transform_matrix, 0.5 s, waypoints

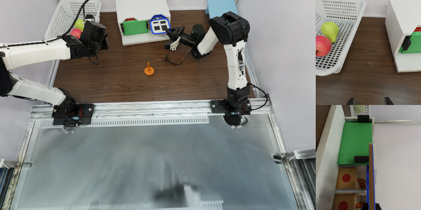R 438 -96 99, 54 84 1, -1 0 100, 5. L 317 255 171, 85 12 -51, 13 -99 -2, 30. Camera -291 -23 746, 39 -1 -92, -3 -100 0
right matrix: -0.843 -0.013 0.538 0.438 0.538 0.001 0.843 -0.096 -0.011 1.000 0.006 0.099; gripper: 0.005
left matrix: 0.508 0.132 0.851 0.317 0.053 -0.991 0.122 0.255 0.860 -0.017 -0.510 0.171; gripper: 0.030

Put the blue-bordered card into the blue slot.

right matrix: -0.842 0.021 0.539 0.447 0.539 0.013 0.842 -0.096 0.011 1.000 -0.023 0.100; gripper: 0.000
left matrix: 0.508 0.132 0.851 0.317 0.053 -0.991 0.123 0.255 0.860 -0.017 -0.510 0.171
